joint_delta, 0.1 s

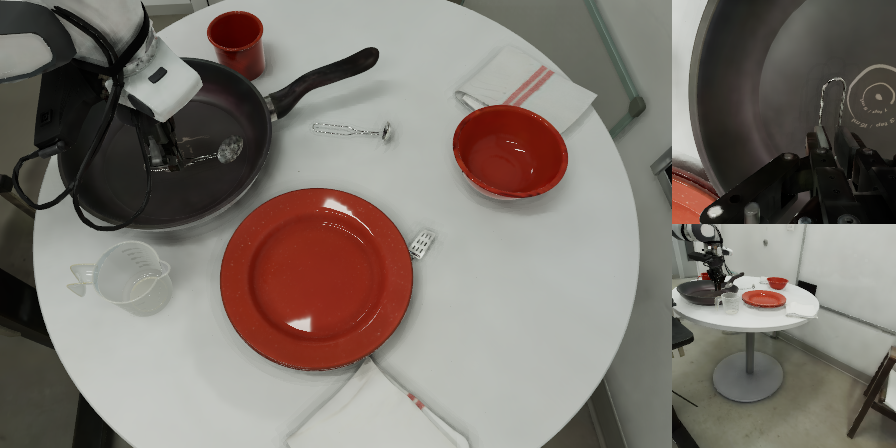R joints 1 29 4 -135 -11 165 10, 498 64 69, 0 -1 -100, -11 99 -1, 12. Camera 694 -344 640, 4 45 -89, 100 -7 1

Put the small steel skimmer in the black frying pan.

R521493483439508555550488
